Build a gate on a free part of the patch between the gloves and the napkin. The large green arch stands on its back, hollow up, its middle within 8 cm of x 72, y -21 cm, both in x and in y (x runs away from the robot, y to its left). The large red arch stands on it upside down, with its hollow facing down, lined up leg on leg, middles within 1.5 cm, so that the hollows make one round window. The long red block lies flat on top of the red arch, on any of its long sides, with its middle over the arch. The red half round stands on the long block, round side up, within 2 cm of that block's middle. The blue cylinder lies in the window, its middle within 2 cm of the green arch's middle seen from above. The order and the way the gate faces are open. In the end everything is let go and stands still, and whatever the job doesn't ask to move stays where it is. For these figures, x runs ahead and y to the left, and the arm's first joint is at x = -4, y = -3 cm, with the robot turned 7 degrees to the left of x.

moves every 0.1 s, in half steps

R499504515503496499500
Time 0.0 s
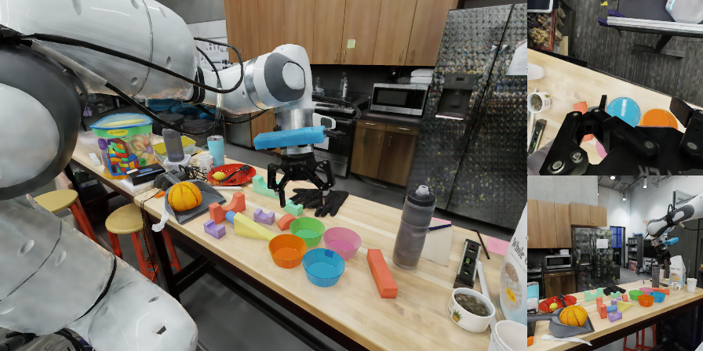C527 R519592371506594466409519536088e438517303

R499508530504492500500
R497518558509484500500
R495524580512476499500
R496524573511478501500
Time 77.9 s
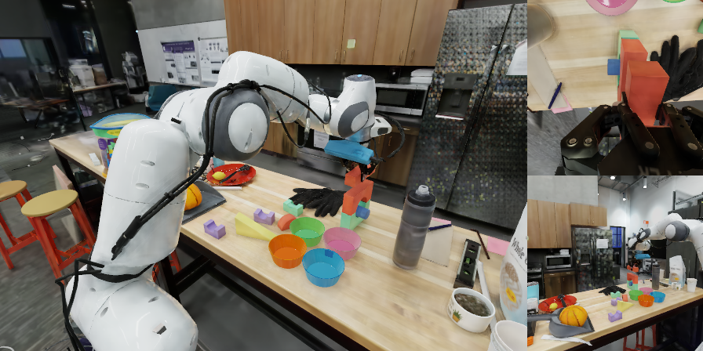C527 R577612446517596521428497570035e477534352

R505518498492506498490
R504520500495506497490
R503520499495506497490
R505512498495506497490
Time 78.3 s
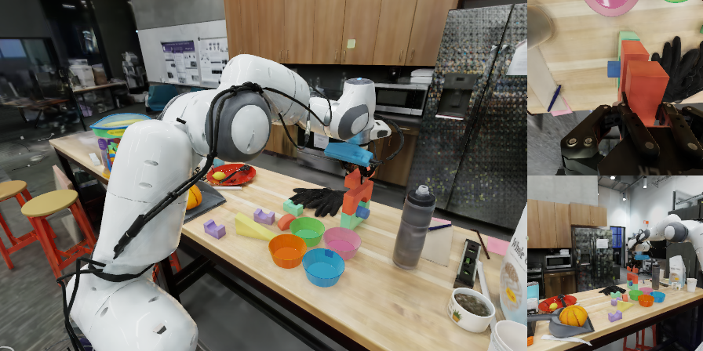C527 R577614446516597520429497570035e477535353

R505508498495506496490
R505502498495506496490
R505502498497506496490
R505502498497506496490
R505502498497506496490
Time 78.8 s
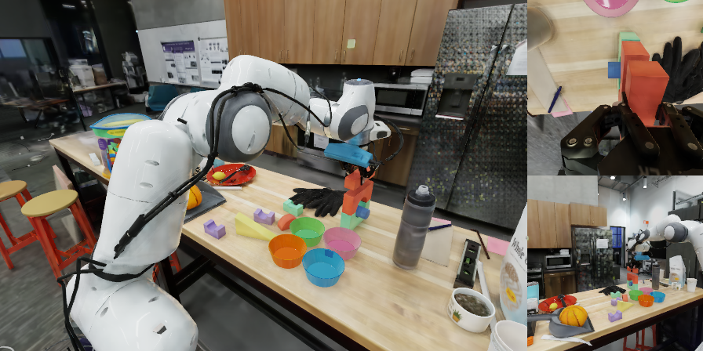C527 R577615446517597519429498571035e477535354

R504502500497504496490
hold
hold
hold
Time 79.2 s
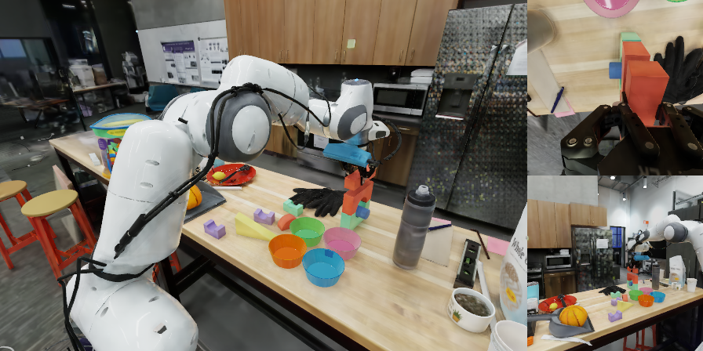C527 R577615446518597518430500572035e477535354

hold
hold
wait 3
R503514499
R504530502
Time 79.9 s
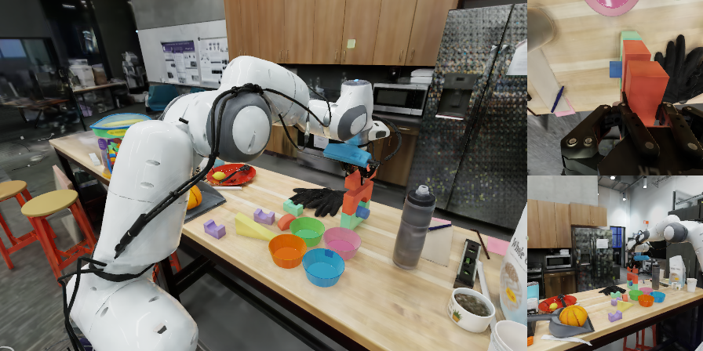C527 R577616446518597518430500572035e478536354

R504540502
R502544501
R499532497
R495518496
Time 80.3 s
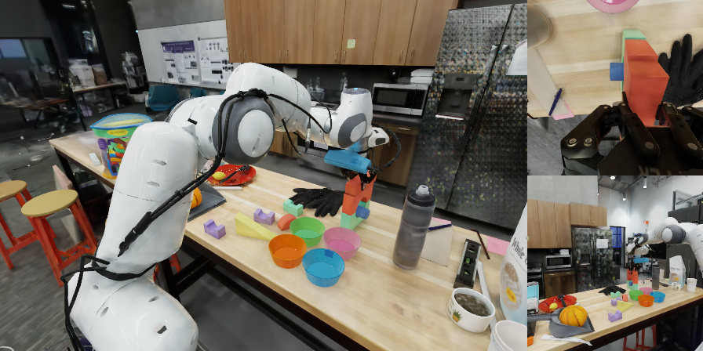C527 R579621447519597518431501572035e479538356

R494508495501500503524
R492504494501500503524
R492504494501500503524
R492504494501500503523
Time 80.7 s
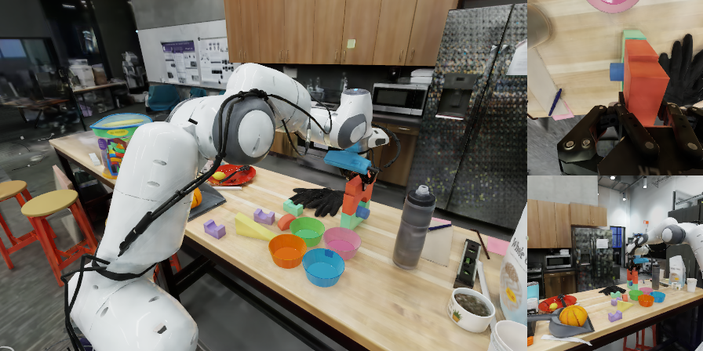C527 R579621447519597518431501572044e479538356

R492484494501500503515
R493462497502500501506
R480432495
R467410495501504503500
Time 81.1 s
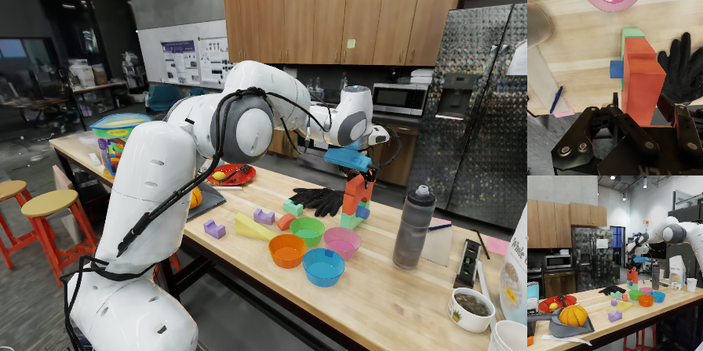C527 R579619447520596518431500572059e478537355

R438416495498508504500
R414432495498510504500
R419458493496510503500
R409486486495510502491
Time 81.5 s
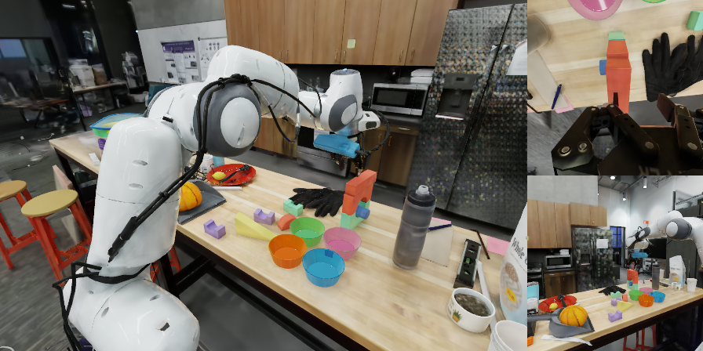C527 R570608449520596520434499575058e473531351

R406502480494512504491
R398510478495514502494
R421506480497512501500
R420506482498512499500
